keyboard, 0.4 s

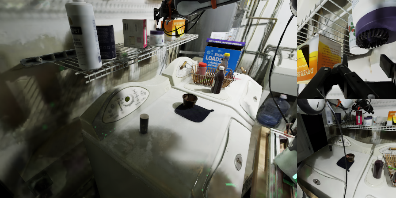R 85 68 992, -13 69 71, -98 0 -18, 54. Camera 505, 2 53 85, 100 -3 0

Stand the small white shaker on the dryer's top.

> a3 f14 w21 x1
